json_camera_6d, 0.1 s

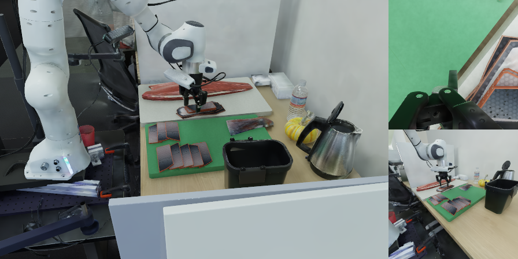R -10 -92 1291, -4 82 57, -70 -44 57, 66. Camera 741, 0 -82 -57
{"arm": {"position": [-0.010, -0.092, 1.291], "rotation": [-0.715, 0.374, -0.591, -0.698, -0.435, 0.569], "gripper": 0.066}}

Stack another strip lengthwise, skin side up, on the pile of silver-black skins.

{"arm": {"position": [-0.022, -0.082, 1.274], "rotation": [-0.604, 0.436, -0.667, -0.795, -0.387, 0.467], "gripper": 0.066}}
